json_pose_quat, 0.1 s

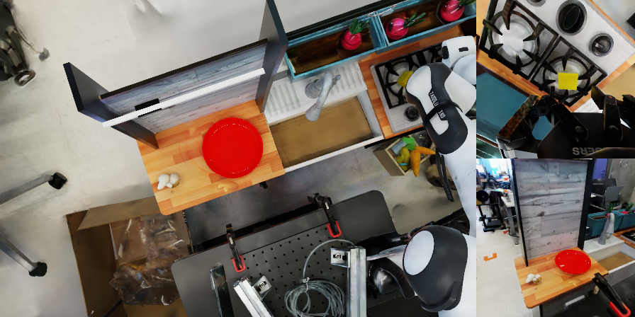R 597 -488 209, 20 -1 -98, -61 78 -13, 65. Camera 494 77 1248, 4 -2 -100, -30 -95 0
{"arm": {"position": [0.597, -0.488, 0.209], "rotation": [0.096, -0.327, 0.939, -0.037], "gripper": 0.065}}

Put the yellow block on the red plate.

{"arm": {"position": [0.607, -0.489, 0.173], "rotation": [0.106, -0.343, 0.933, -0.037], "gripper": 0.064}}
